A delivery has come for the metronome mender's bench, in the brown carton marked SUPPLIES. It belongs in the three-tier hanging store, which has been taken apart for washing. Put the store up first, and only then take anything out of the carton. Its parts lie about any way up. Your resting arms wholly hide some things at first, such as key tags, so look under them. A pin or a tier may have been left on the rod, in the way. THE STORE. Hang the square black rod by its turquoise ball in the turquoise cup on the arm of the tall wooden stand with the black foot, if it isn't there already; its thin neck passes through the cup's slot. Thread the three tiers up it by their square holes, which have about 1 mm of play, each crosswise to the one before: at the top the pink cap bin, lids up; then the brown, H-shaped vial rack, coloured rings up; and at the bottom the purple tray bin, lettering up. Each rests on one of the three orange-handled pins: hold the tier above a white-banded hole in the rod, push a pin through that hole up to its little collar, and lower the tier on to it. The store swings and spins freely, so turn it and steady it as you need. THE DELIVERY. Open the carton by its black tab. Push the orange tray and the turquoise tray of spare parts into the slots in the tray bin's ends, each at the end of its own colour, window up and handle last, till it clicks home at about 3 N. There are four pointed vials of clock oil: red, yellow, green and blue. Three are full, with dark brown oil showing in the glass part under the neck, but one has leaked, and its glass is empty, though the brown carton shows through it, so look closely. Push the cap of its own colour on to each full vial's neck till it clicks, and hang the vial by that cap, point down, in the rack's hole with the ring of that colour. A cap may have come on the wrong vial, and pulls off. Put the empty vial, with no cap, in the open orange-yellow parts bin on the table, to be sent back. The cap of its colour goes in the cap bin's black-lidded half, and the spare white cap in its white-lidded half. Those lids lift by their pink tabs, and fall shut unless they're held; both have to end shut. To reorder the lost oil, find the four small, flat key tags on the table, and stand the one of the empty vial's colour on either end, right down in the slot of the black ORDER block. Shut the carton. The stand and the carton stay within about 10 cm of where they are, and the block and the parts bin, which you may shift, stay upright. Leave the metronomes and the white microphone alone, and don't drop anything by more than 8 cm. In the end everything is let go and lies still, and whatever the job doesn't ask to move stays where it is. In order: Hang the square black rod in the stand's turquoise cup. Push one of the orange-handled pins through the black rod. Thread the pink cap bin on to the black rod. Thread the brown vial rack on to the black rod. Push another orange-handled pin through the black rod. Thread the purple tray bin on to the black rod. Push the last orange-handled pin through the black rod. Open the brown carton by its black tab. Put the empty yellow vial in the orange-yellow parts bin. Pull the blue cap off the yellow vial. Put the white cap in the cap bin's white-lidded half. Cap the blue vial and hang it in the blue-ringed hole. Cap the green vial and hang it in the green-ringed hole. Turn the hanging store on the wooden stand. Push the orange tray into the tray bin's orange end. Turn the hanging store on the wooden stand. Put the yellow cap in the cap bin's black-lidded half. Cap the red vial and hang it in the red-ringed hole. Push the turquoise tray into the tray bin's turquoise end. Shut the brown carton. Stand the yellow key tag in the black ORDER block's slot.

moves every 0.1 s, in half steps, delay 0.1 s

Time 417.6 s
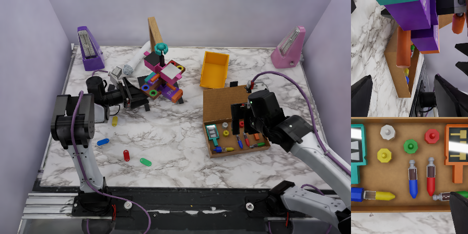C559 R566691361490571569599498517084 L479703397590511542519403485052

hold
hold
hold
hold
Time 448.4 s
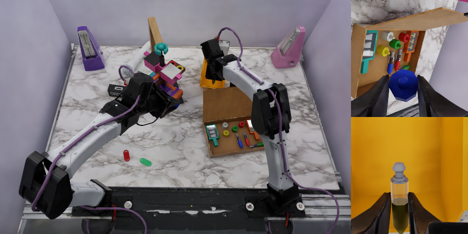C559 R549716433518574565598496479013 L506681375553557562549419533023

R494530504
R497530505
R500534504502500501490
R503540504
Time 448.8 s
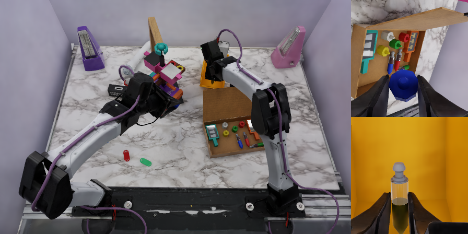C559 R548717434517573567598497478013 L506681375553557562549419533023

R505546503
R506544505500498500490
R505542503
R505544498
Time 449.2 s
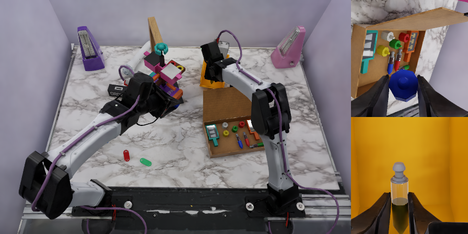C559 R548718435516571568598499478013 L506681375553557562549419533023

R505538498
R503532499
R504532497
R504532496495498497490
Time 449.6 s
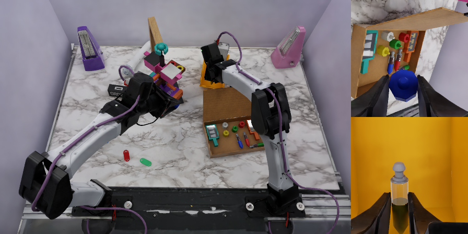C559 R548719435516571569598500478013 L506681375553557562549419533023

R504530496495498497490
R504526497495498497490
R502524496
R502522496
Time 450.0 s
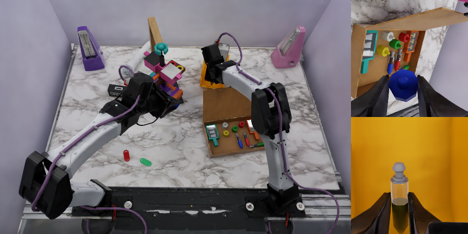C559 R549721435516571569598499479013 L506681375553557562549419533023

R500518496
R499510497
hold
hold
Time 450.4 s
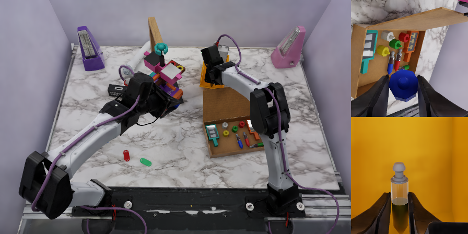C559 R549723435516572568598498479013 L506681375553557562549419533023

hold
R501500498500500500518
R499500497500500500518
R501500498500500500516
hold
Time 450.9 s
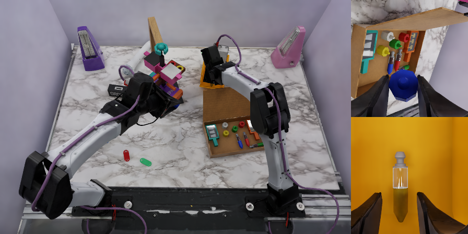C559 R549723435516572568598498479029 L506681375553557562549419533023

hold
hold
hold
R499496502
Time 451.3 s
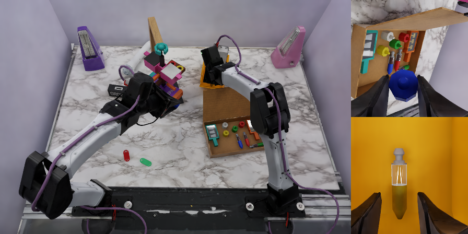C559 R549724434516572567598498479030 L506681375553557562549419533023

R497496501
R498448504
R498402504
R499362502504500500500
R499336502506500501500
R513354469501498498516
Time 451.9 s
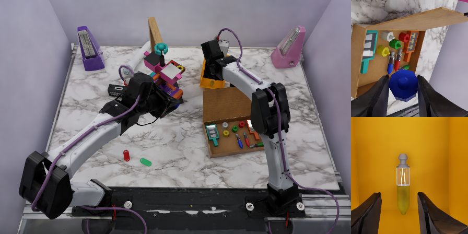C559 R548715436516572568598499479030 L506681375553557562549419533023

R529366436496498494516
R540368406497496492512
R544358394501496494500
R535386417504498496500
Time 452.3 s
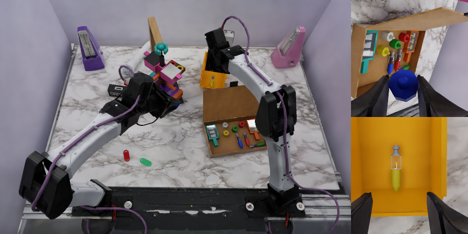C559 R551700430516572567598497480045 L506681375553557562549419533023

R531386419506498496500
R532398413506498496500
R540402393504496493500
R545388382505496494500
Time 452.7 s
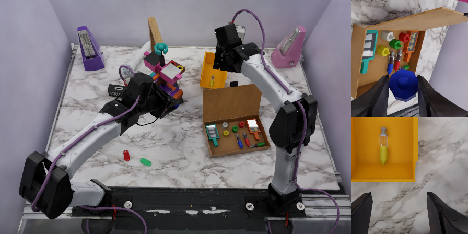C559 R555686419515571569598497482045 L506681375553557562549419533023

R544388388512494495500
R541406395513494496500
R537436407512496495500
R531474410512494495500
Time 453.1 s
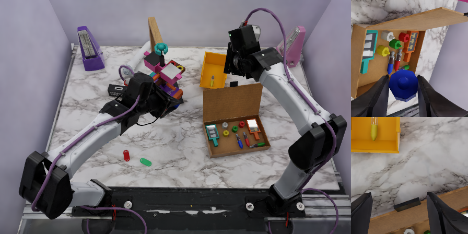C559 R561671404512567573599499485045 L506681375553557562549419533023

R526500412513492496500
R519506431513494497500
R506508452518494500500
R497514470523494503500
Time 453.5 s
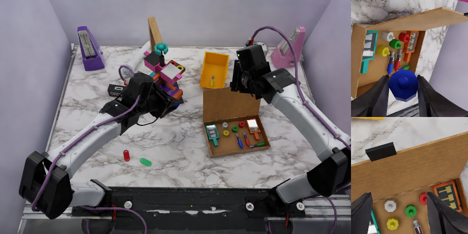C559 R565674390510567574599496490045 L506681375553557562549419533023

R495534469522494500500
R494542468521494502500
R488536479525496504500
R487530485526498506500
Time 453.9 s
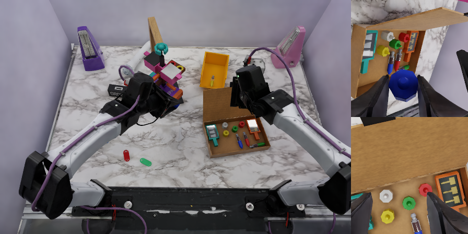C559 R564685382507565576600496495045 L506681375553557562549419533023

R485536490526502506500
R482538496525504508500
R485518504522506509500
R484520510521508508500
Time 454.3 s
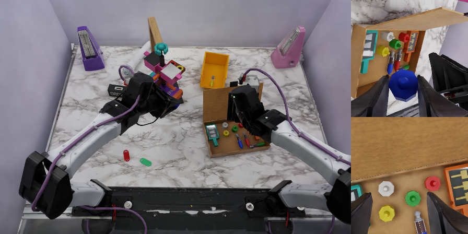C559 R563698377505562579600495498045 L506681375553557562549419533023

R486516515521510508500
R487520513519510507500
R488528512515510505500
R488522516513512506500
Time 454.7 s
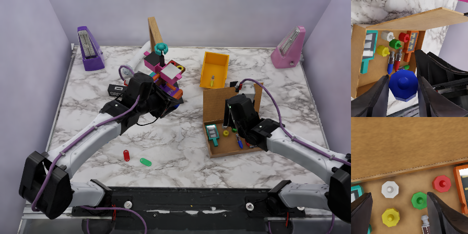C559 R561704376504558581600496498045 L506681375553557562549419533023

R487518518513512506500
R490508515513512506500
R491506513513510506500
R493504510511510505500
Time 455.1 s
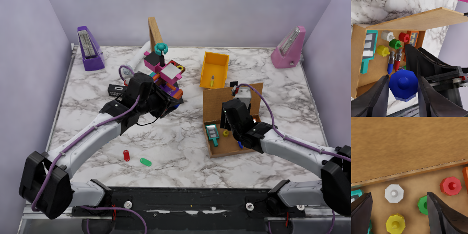C559 R559709377506556583600496496045 L506681375553557562549419533023

R495506511509510504500
R496508509508510502500
R496510509508508502500
R496510509508508502500
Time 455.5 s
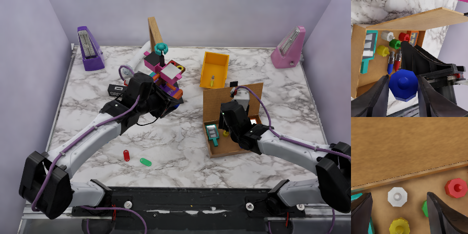C559 R558711378507555583600497494045 L506681375553557562549419533023

R496506507507508504500
R496498507507508504500
R497492505507508504500
R499492506507508504500
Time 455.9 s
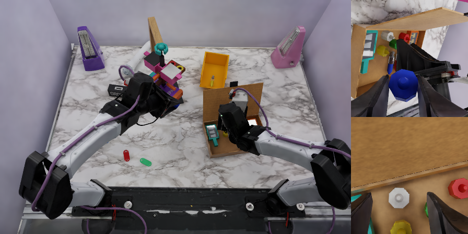C559 R558713378507554584600497494045 L506681375553557562549419533023

R500492504505506503500
R500494504505506503500
R501496503504506502500
hold
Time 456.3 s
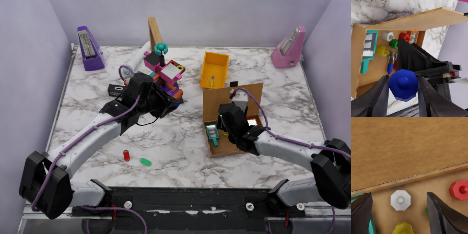C559 R558712379508553585600498492045 L506681375553557562549419533023

hold
hold
hold
hold
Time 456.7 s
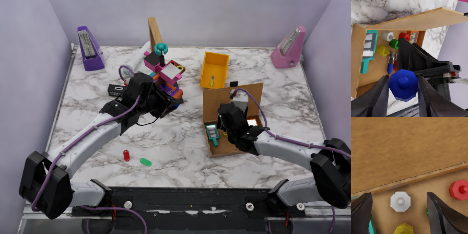C559 R558712379510552585599498490045 L506681375553557562549419533023

hold
R497514505487500503484
R496528512472502506484
R497544510472502506488
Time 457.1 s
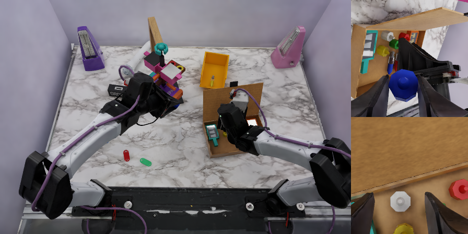C559 R558713379510553584599498490036 L506681375553557562549419533023

R496546504476502508500
R497548492483498507500
R496542491487498504500
R497538492491496504500
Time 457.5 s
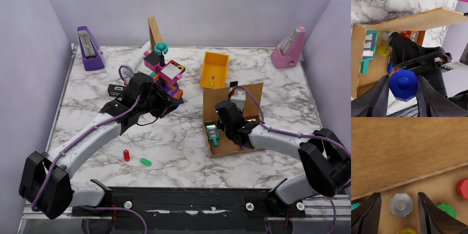C559 R558719380511561578599498487030 L506681375553557562549419533023

R498534495494498504500
R497528496
R496524498498498504500
R496522498
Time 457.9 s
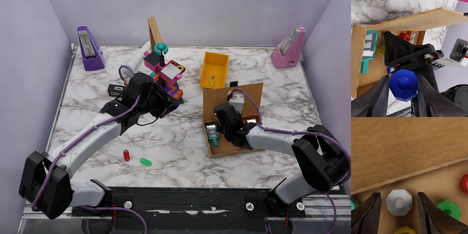C559 R558724379511563577599497488030 L506681375553557562549419533023

R496524498501498503500
R498518499
R497512501
R499504502
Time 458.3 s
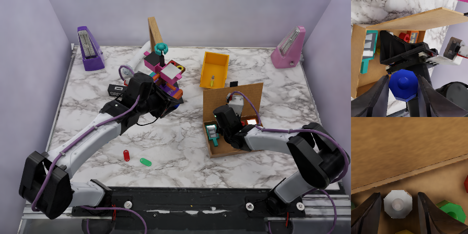C559 R558727379511563577599498487030 L506681375553557562549419533023

hold
R501504498
R502506496
R502506496
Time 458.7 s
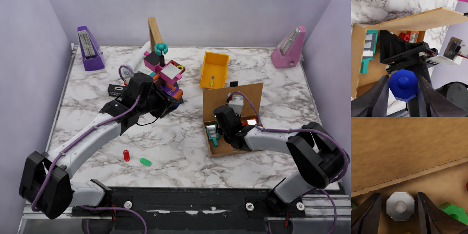C559 R558727380511562578599499487030 L506681375553557562549419533023

R502504496
hold
hold
R498502499498498499480
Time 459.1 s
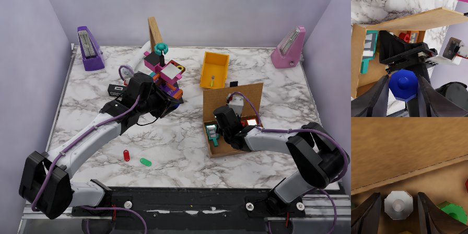C559 R558727379511562578599499487030 L506681375553557562549419533023

R498502499498498499480
R498502499498498499486
R498500499498498499490
R498500499498498499490
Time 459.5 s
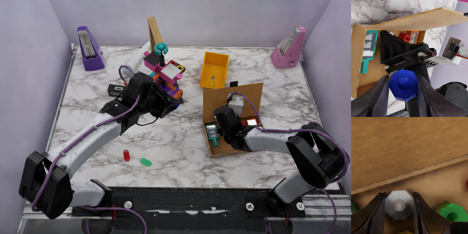C559 R558727379510562578599499488021 L506681375553557562549419533023

R498500499498498499490
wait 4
R496460503500500500490
R495420506502500501490
R481392502504488502490
R472374502510480503490
R460380496513466502490
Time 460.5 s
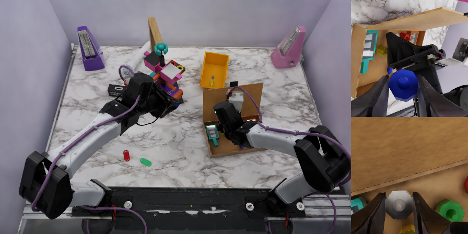C559 R556719380508563577600499490022 L506681375553557562549419533023

R451398491512456499490
R445404490513450497490
R438400494515448501490
R434392498519448503490
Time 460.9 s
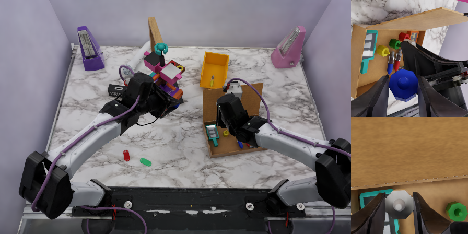C559 R550707379492560579600500510022 L506681375553557562549419533023

R428386500520446505490
R427394508520446505490
R427402513518446504490
R424406518518448504490
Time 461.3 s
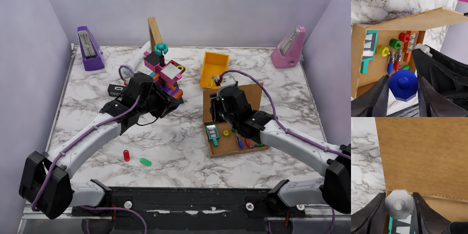C559 R540694379471556578594501534022 L506681375553557562549419533023

R422408526518448504490
R414416533518448504490
R411422536518446504490
R424436531515456505490
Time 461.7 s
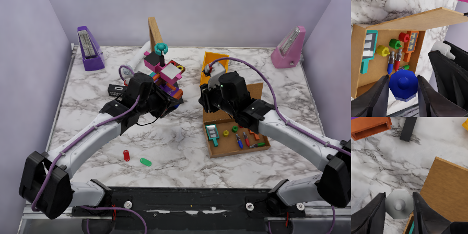C559 R528683383451550571582500557022 L506681375553557562549419533023

R440450522513464506490
R459460515511474505490
R470464512510482507490
R475462514510486507490
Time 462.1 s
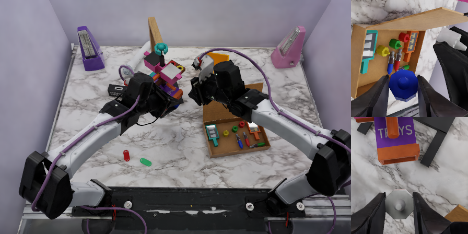C559 R519679386438548563571500570022 L506681375553557562549419533023

R477462515510490507490
R478460518510490507490
R478462518510492507490
R481464515510492507490
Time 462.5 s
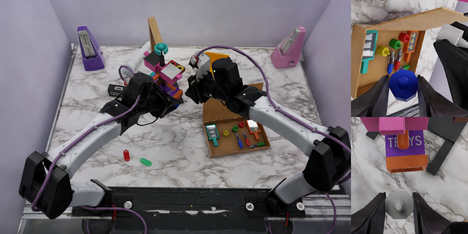C559 R516678387434547559567500574022 L506681375553557562549419533023

R488468514509496504490
R492468512509498504490
R494468513509498504490
R496468512508500506490
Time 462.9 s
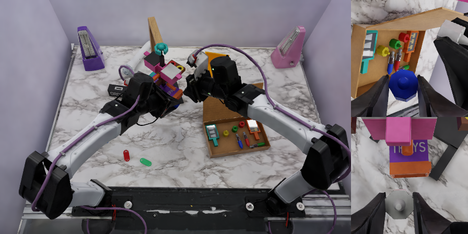C559 R515678387433546558565500576022 L506681375553557562549419533023

R496470512508500506490
R497474510506500505490
R498480508507500504490
R497486505505500503490
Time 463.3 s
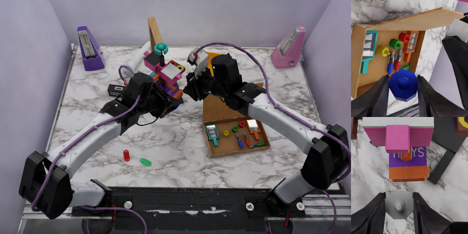C559 R514675388432545558565500576022 L506681375553557562549419533023

R498490504
R498492504
R498492504
R498492504
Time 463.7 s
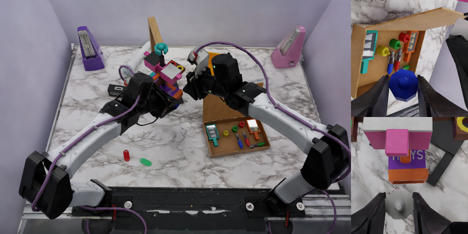C559 R514675388432544558565499576022 L506681375553557562549419533023

R499494502
hold
hold
hold
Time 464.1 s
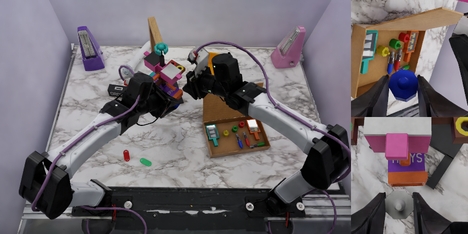C559 R514674389431543559565499576022 L506681375553557562549419533023

hold
R491502509504502502490
R484506514506504505490
R481508515505506503490
R480514517504506502490
R481520515
R480518513
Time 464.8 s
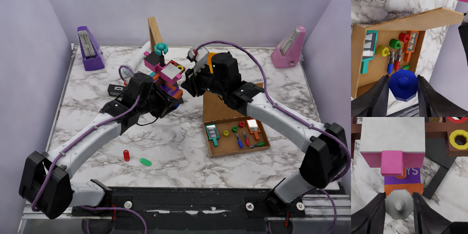C559 R512673391431539561566497575022 L506681375553557562549419533023

R484512510
R485506508
R483506507
R479508510
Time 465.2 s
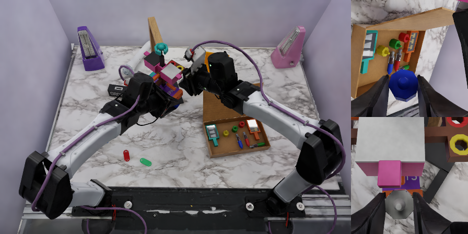C559 R511674393431538562566497575022 L506681375553557562549419533023

R482512509
R487514504
R491512500
R494510499
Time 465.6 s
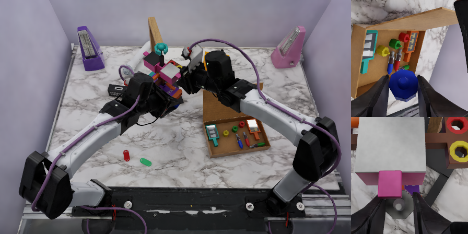C559 R509674395431538562566497575022 L506681375553557562549419533023

R494508499
R494510499
R495510497
R496508498
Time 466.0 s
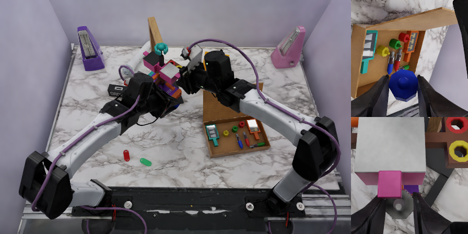C559 R509674395432539562566497575022 L506681375553557562549419533023

R498504499
hold
hold
R501490498
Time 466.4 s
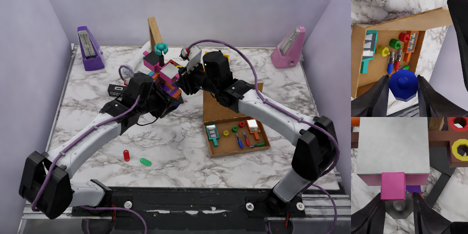C559 R508675394432539562567497574022 L506681375553557562549419533023

R501480498496500498490
R498468499
R499466497
R501470494496500496490
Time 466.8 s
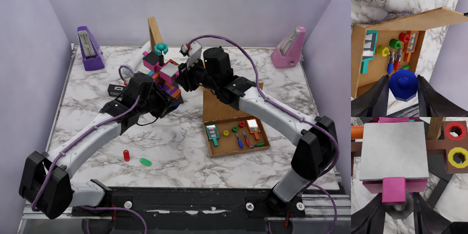C559 R507670395432537563567498574022 L506681375553557562549419533023

R502474492494500495490
R496482498494498495490
R492490503492498494490
R486508511492498494490
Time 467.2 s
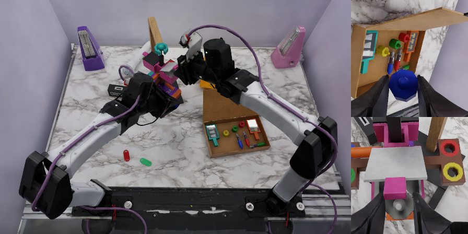C559 R506662396432536564567497574022 L506681375553557562549419533023

R480522513491498491490
R486526506491498491490
R487524504494498495490
R491518504496500498490
